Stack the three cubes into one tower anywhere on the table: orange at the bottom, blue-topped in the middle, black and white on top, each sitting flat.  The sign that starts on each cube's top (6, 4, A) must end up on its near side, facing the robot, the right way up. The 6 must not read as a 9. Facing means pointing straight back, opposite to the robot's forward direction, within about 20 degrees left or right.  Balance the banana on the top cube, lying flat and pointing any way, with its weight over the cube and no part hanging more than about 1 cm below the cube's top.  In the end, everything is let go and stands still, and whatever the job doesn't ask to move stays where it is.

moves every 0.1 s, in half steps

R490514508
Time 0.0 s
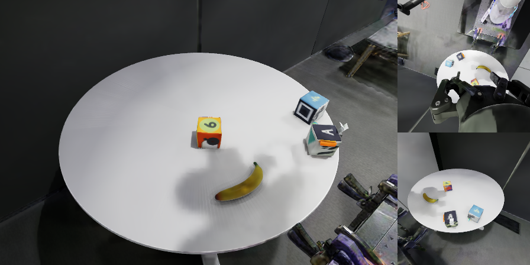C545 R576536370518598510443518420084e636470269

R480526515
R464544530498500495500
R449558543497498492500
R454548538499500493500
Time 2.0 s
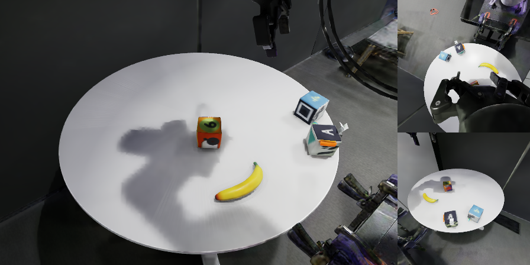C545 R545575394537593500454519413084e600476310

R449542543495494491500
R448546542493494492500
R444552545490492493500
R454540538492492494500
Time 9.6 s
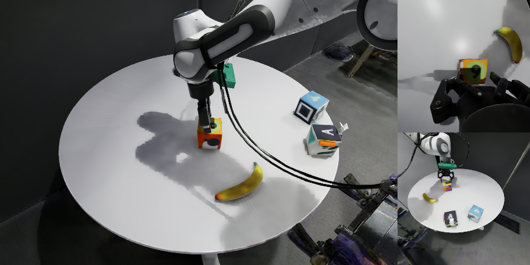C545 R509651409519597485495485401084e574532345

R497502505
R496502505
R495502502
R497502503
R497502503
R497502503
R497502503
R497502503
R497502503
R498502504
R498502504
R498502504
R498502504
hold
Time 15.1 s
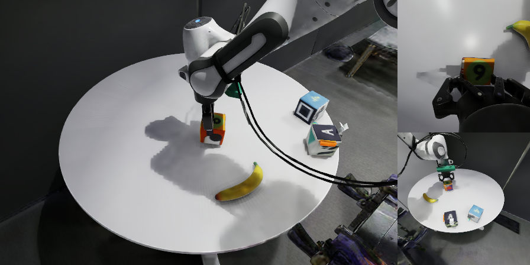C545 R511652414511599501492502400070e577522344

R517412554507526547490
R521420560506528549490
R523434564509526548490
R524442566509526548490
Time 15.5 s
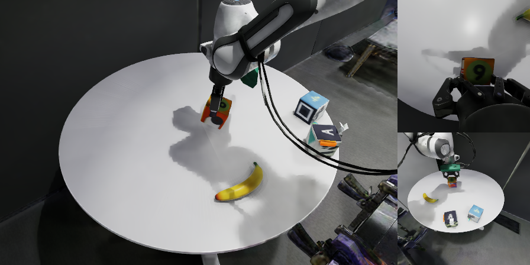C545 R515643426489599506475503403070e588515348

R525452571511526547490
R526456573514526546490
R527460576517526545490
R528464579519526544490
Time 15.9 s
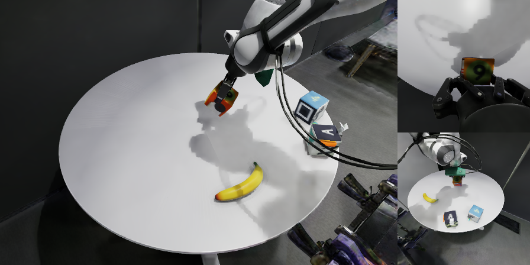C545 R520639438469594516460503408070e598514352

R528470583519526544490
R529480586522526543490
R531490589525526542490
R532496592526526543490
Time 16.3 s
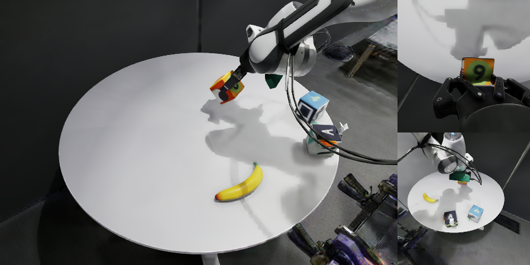C545 R526637449454583531447502415070e610519357

R535506591527526541490
R537514592529528542490
R537532587532528541490
R534546584534528540490
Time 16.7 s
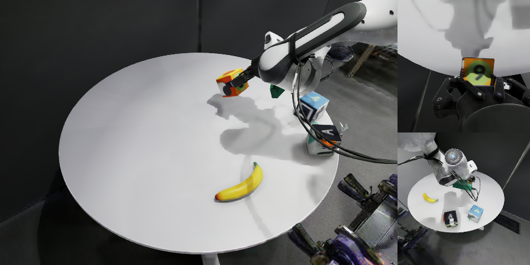C545 R532639457445571545437500422070e621530363

R525568571529522533490
R517582559522518523490
R510570551517512515490
R508556539515508507490
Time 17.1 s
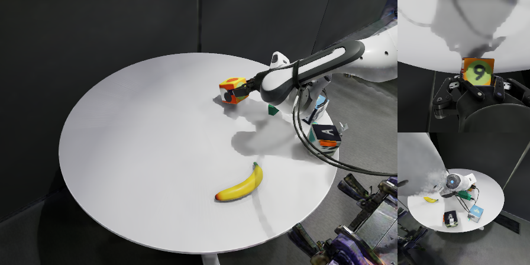C545 R535651462440558555431497428070e630554365

R508542530512506503490
R512526527511504501490
R515520520510504498514
R519522515508502497506
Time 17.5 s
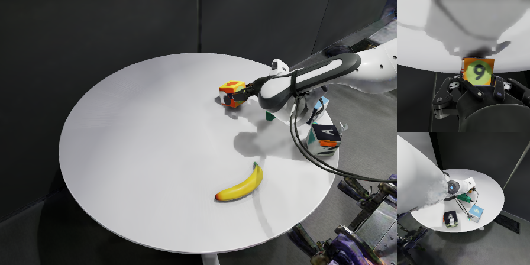C545 R535655462440555558429497429073e631561364

R522526510506502496506
R519522511506502496500
R518518513506500496500
R516512514508500497500
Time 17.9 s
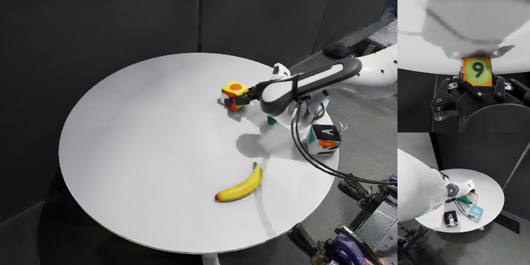C545 R537658461440556557429496429076e632563364

R516510514508500497500
R516510514508500497500e495512497
R515512511506502496500e494512499
R514510513506502496500
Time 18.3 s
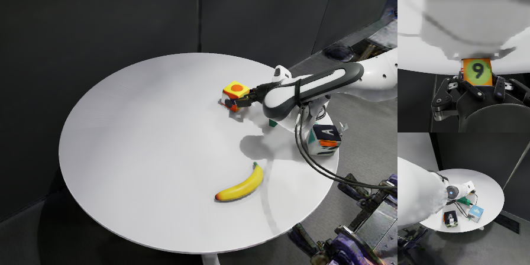C545 R538660460439555557430497429076e633564363

R510506516506504496500
R510504518506502496500
R510502518506502496500
R510502518504502495500
R510502518504502495500
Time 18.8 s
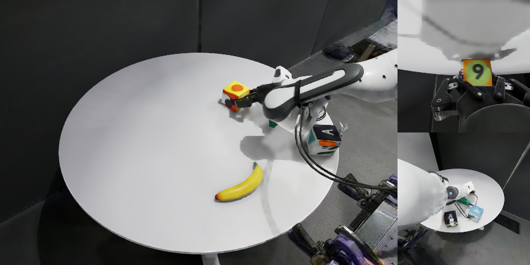C545 R538660460440555558430497429076e633565363

R509502515504502495500
R506504511
R501504507
R498504504
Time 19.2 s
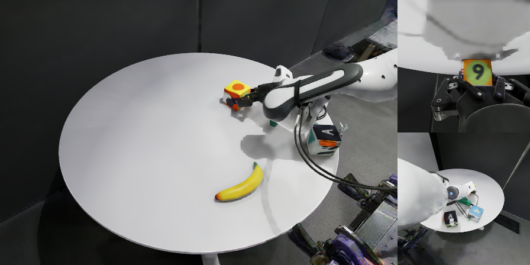C545 R539660462441555559429500429076e632565363

R497502501
hold
hold
hold
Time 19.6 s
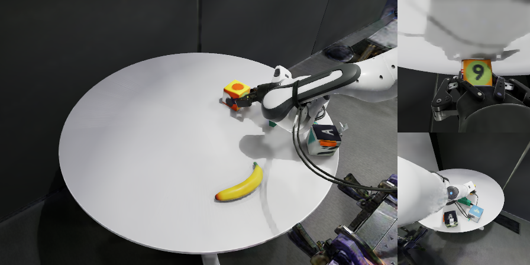C545 R539660462441555559429500430076e631565363

hold
hold
hold
R500500500500500500508
R500500500500500500508
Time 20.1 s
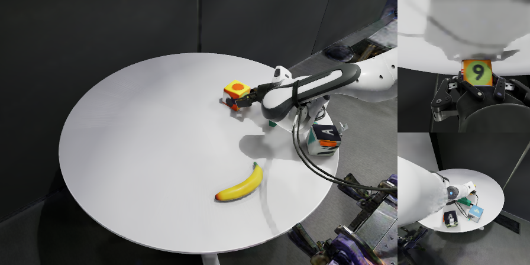C545 R539660462441555559429500430081e631565363

R500500500500500500507
hold
R500488500
R500476500
R501456498
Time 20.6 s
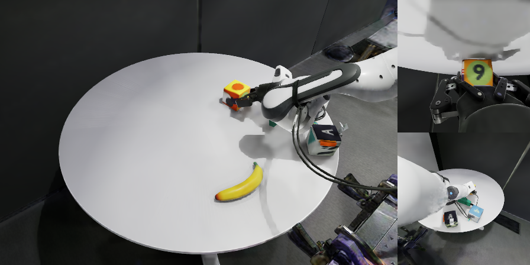C545 R540660463442555560428500430084e631564363

R497438497
R496410494496500500500
R495388491492502498500
R497382497482514496500
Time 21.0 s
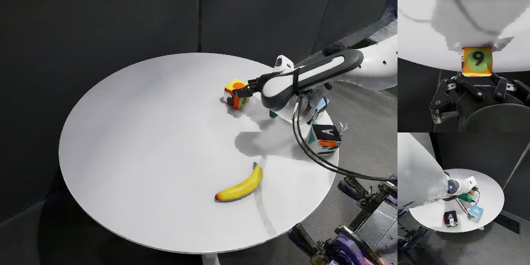C545 R539649465443555562426500432084e629555364

R501382503474524495500
R508392510468534492500
R517398516464538492500
R537412519461540493500
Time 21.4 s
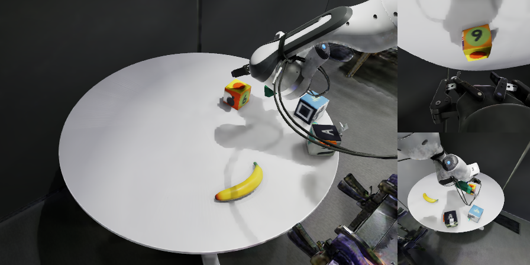C545 R539635470456564563416495446084e616534363

R555422523459540494500
R579440521460542497500
R591458513459544499500
R598480499458544500500
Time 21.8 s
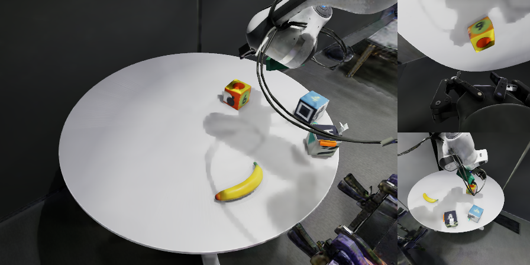C545 R549623475470575559406490466084e600516354

R601500487457546502500
R599516475456546504500
R602526465454546503500
R603534457454544505500
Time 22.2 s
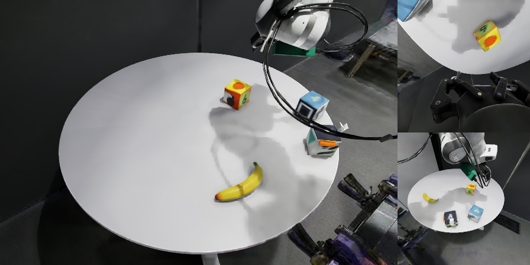C545 R561620476481584551402485489084e592511348

R604536451452544504500e503480488
R602538446451544506500
R602538441449542505500
R600540440447542504500
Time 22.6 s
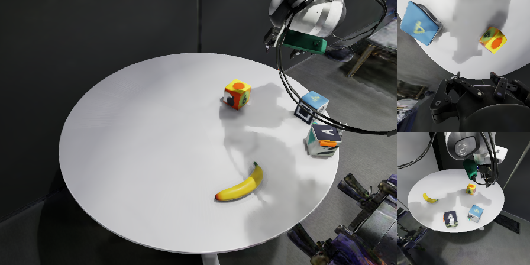C545 R573623472487592537403481512084e592509346

R598540440447542504500
R593540442448540503500
R591542441448540503500
R590546443446540502500
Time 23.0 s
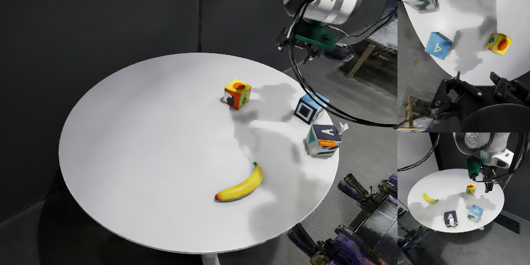C545 R584624465488598519407482534084e594508347

R591550445446540502500
R592556448446540502500
R592562448445540501500
R588566448445538501500
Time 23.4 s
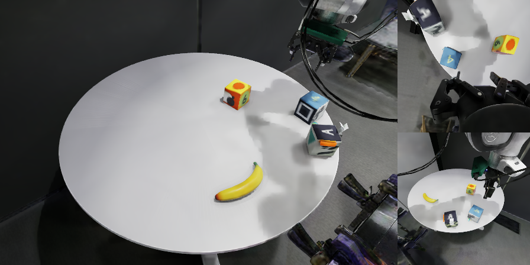C545 R593628459486599499416488552084e598512351

R586568447443538500500
R579572448445538499500
R570570453448534498500
R558562461457528498500
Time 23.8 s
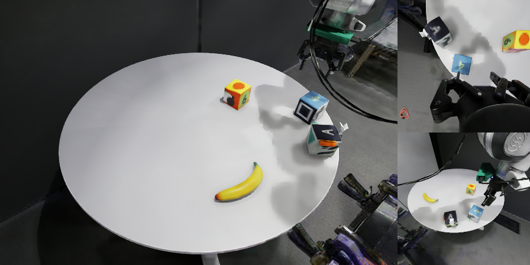C545 R601634453482596480425500566084e604520357

R545558465464524497500
R535554468470520497500
R530550468472518498500
R528544469476516500500
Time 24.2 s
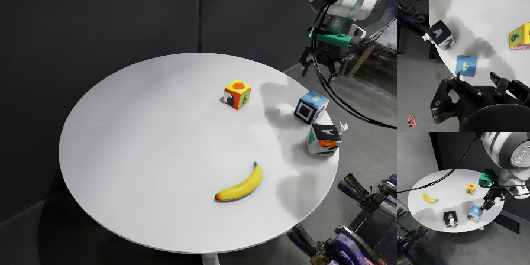C545 R603639451482595473429506570084e606526360

R528536473478514501500
R525534474482512501500
R523534473482512501500
R522536472484510501500
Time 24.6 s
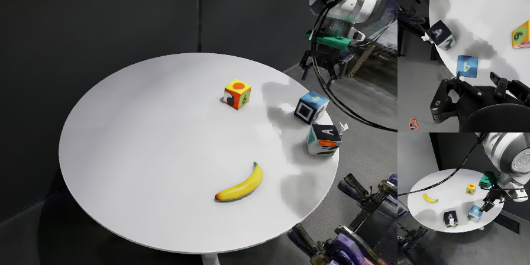C545 R604641451482594471430508571084e607529361

R521536470484510501500
R522530472484510501500
R522526475485510500500
R522520477487510500500
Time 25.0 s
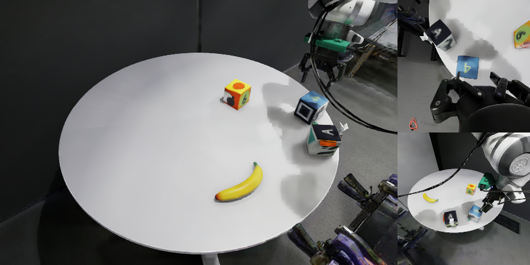C545 R604643450482594470430509571084e607531361

R522518475487510500500
R522518475487510500500
R522518475487510500500
R523518480488508501500
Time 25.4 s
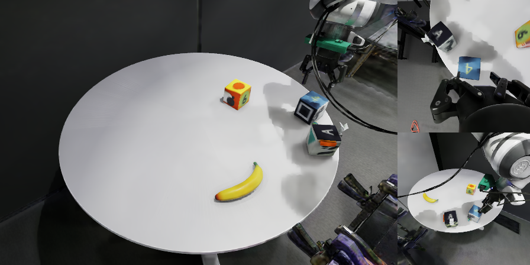C545 R605644448480592467432511572084e608532361

R517512486491506500500
R510506493
hold
hold
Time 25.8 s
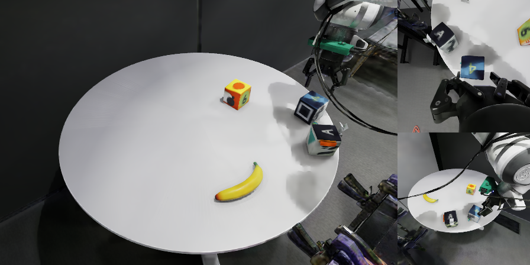C545 R607646447478591465434513574084e610533362

hold
hold
hold
hold
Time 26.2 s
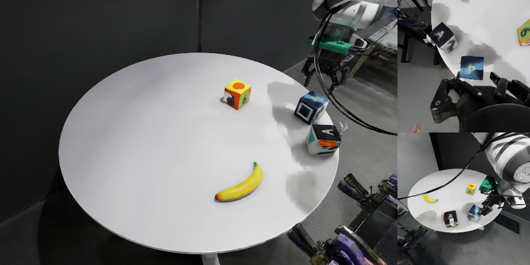C545 R606646448479591465433513573084e610533362

hold
hold
hold
hold
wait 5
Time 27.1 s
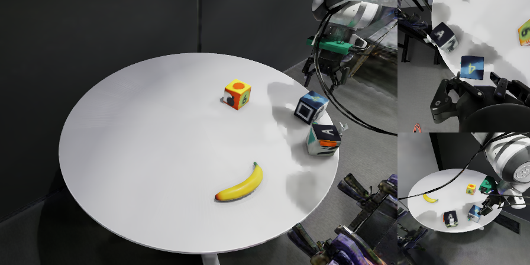C545 R607646447480591465433514573084e610533362

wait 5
R497504501
R495510502
R493518501502502501500
R493522501
R494524499
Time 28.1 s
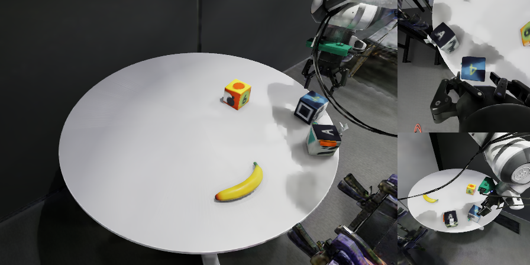C545 R607647446480591464433515573084e610534362

R496526500
R498522499
R500518500
R502512501
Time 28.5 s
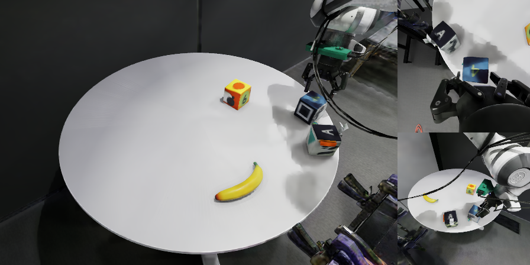C545 R607649444481591463434516573084e609534362

R502508501505502503500
R498504504505502503500
R497500505505502504500
R495498506505502504500
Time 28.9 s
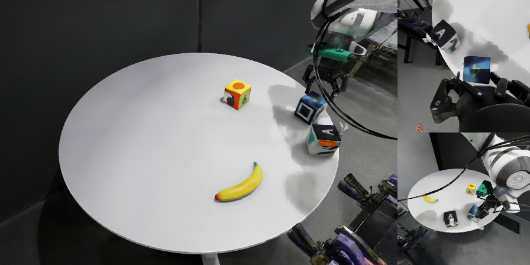C545 R608651444481591463434516574084e609534362

R495496506505500504500
R495496506505500504500
R495496506505500504500
R494498504
R495498502
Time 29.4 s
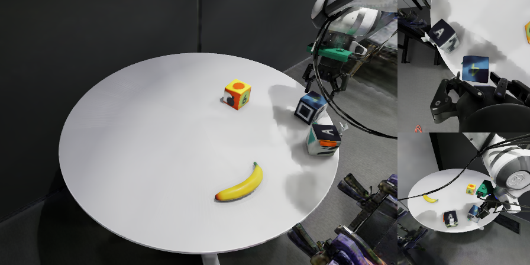C545 R608650445480591465434514574084e609533362

hold
hold
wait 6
R503504497500502500500
R505510494
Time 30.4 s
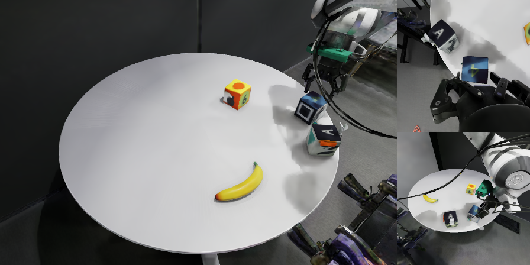C545 R607650444479591465434513574084e609533362

R503516493500506500500
R500518491502506501500
R495522491505506504500
R493522492506506505500
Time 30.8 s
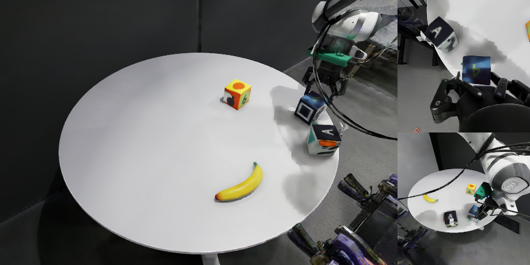C545 R607654444478592467436512576084e609532362

R494514493505504504500
R494512495506504505500
R493510497508504506500
R493510497507504508500
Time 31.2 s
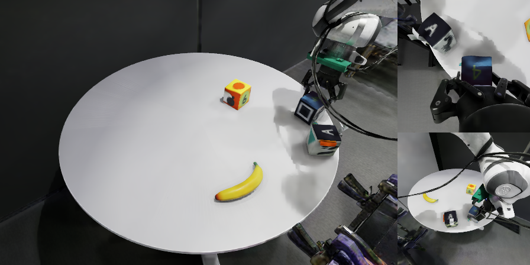C545 R606657444475592471437507578084e609531362

R494512495509504509500
R494512495509506509500
R496510494507504508500
R498504495505504504500
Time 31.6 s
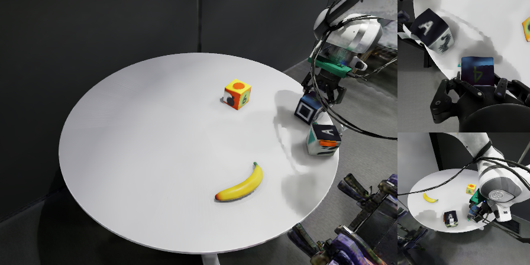C545 R605659443471593475439502579084e608530361

R499498497
R498494499
R498494499
R500496500
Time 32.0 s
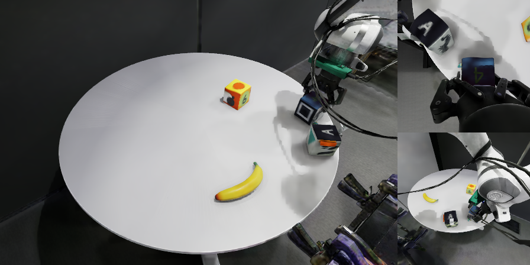C545 R605659443471593476440501580084e608529361

hold
R500498500501500503460
R500500500499500502460
R502500501500500500460
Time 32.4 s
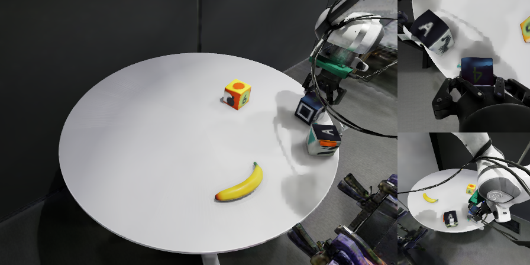C545 R605658443470592477440500580073e609528361

R502500501500500500460
R500502500500500500460
R500502500500498500460
R500486500500498500460
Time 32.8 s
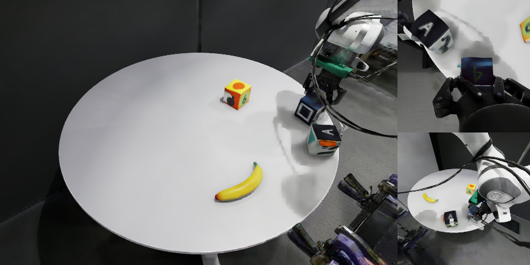C545 R605658443470592477440500580068e609528361

R500470500
R497444503508496506490
R493422501516492509490
R486408502527488517490
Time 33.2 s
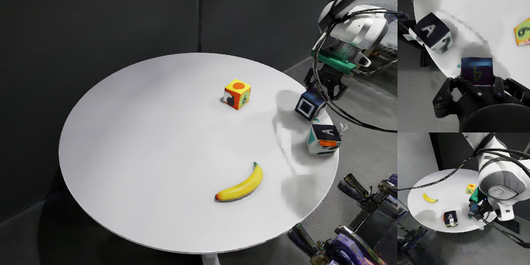C545 R605652445468593481437494578068e609523359

R478402499536486521490
R470402497542486524490
R468404494545484523490
R463408494547486522490
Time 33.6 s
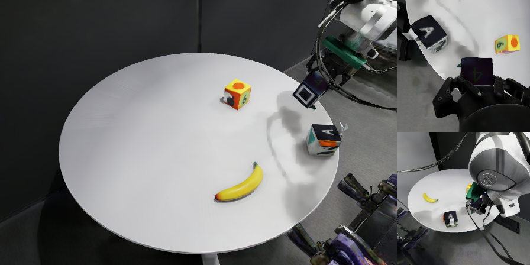C545 R600639447458591498434470569068e611510353

R459410494548486520490
R455416497550486516490
R452418500551488513490
R447424504551488508490
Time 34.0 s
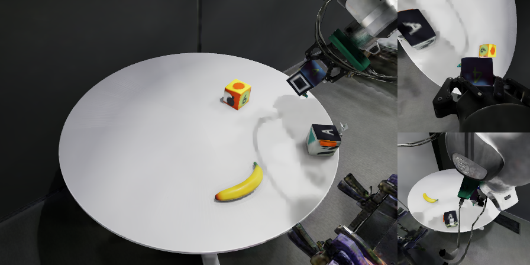C545 R592627449449584518434448553068e613499347

R444428507552488506490
R442434511552486502490
R440440514553486500490
R441448519553486496490
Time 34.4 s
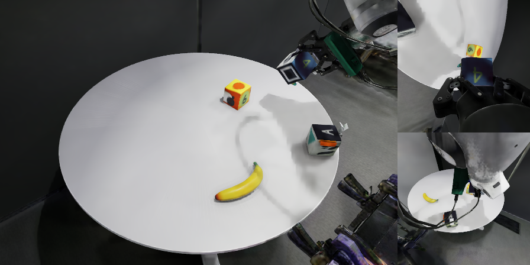C545 R582618451445575536432434533068e613493342

R439454523552486493490
R440464525551486490490
R439468527550486488490
R440476530549484485490
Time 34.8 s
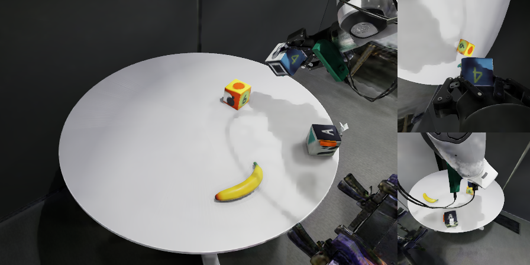C545 R571613452444566550428431510068e612492340

R439480536548484482490
R434486542549484481490
R432494548549482479490
R432506552550480477490
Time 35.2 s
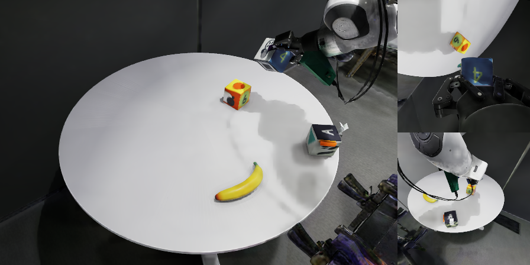C545 R561611453444558560423438487068e608492340

R433516555548480476490
R434524558550478477490
R436530558550476477490
R439536556549474474490
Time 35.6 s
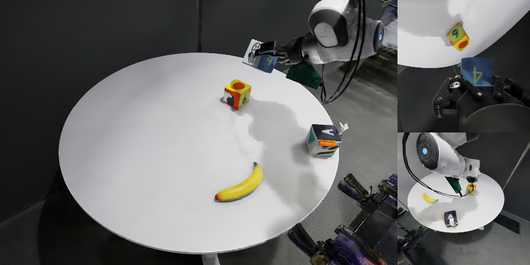C545 R552614456443550565419452466068e602497342

R442538555549472474490
R446542554547472473490
R449544554547470475490
R452550551547470475490
